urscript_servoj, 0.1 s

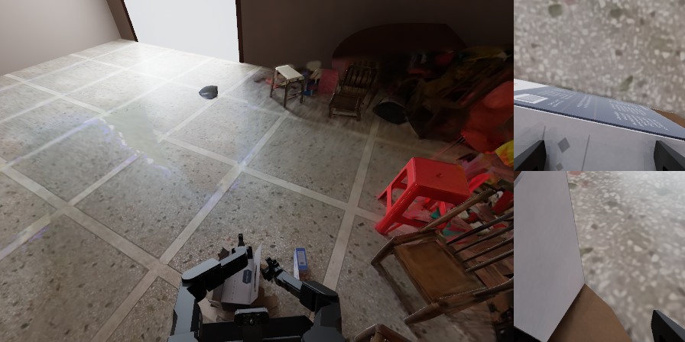R joints -34 19 78 -49 -53 -1 -8, 501 -75 80, 68 52 -52, 60 -80 -2, 68. L joints 53 -8 -84 61 83 55 -38, 537 55 172, 37 3 -93, 7 -100 -1, 69. Camera -48 -16 1464, 70 -3 -71, -5 -100 -1
servoj([-0.5869, 0.3358, 1.3581, -0.8527, -0.9166, -0.0115, -0.1380]) # right
rq_move(83) # right
servoj([0.9204, -0.1351, -1.4677, 1.0586, 1.4465, 0.9650, -0.6578]) # left
rq_move(79) # left

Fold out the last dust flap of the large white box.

servoj([-0.6127, 0.3564, 1.3304, -0.8688, -0.9531, -0.0547, -0.0408]) # right
rq_move(81) # right
servoj([0.9121, -0.1418, -1.4795, 1.0627, 1.4501, 0.9574, -0.6719]) # left
rq_move(77) # left
